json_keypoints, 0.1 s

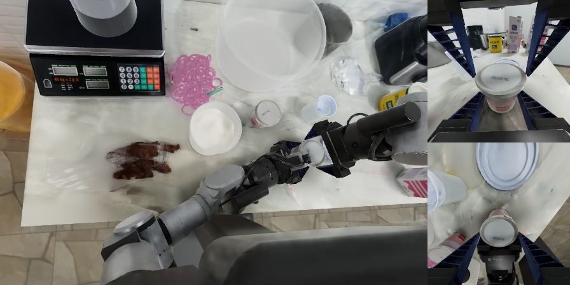R 223 -219 84, 0 0 -100, -94 -33 -1, 89. L 224 -220 34, 34 -93 -17, -94 -34 0, 67. Camera 149 199 700, 17 -19 -97, -4 -98 18
{"right": {"points": [222.8, -219.9, 204.4, 274.5, -201.4, 84.7, 172.0, -237.3, 84.1]}, "left": {"points": [183.9, -109.3, 53.8, 183.4, -235.3, 33.7, 265.2, -205.5, 33.5]}}

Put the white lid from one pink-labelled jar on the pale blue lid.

{"right": {"points": [223.2, -219.0, 205.4, 250.5, -197.9, 85.6, 196.3, -239.0, 85.3]}, "left": {"points": [184.1, -109.2, 53.7, 203.1, -228.1, 33.5, 246.0, -212.5, 33.4]}}
